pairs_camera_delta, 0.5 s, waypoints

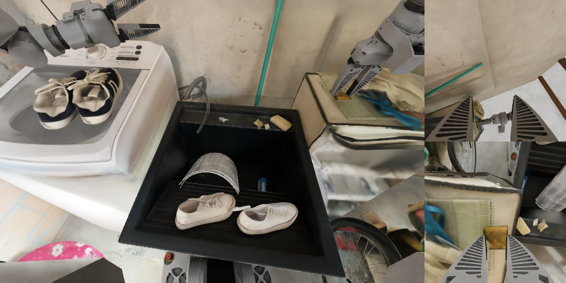R 425 -162 559, 1 47 88, -100 1 1, 42. L -178 -374 497, 92 -37 14, 1 -33 -94, 80. Base. Head 0 51. Camera 546, -1 -64 -77

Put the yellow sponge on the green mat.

R: position x=+43 y=+21 z=-15 rotation rx=-1.1 ry=-0.3 rz=-0.2 grip=-3 | L: rotation rx=+0.0 ry=-0.1 rz=+0.1 grip=+2 | base forward=+0 left=+0 turn_left=+0.0
